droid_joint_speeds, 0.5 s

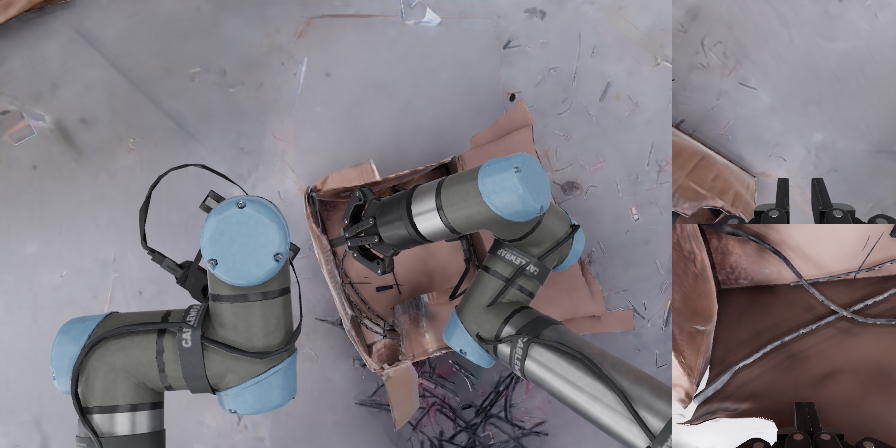R joints -47 -113 -111 -8 123 -214, 473 86 166, -2 74 -67, -100 0 3, 0. L joints -102 -97 -95 -74 101 218, 524 190 252, 10 21 -97, 75 63 21, 18. Camera 464 15 1062, 4 8 -100, -27 -96 -8

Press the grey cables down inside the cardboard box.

[0.00, 0.00, -0.01, 0.01, -0.02, -0.04, 1.00, 0.13, 0.06, -0.16, 0.14, -0.28, 0.37, 0.79]
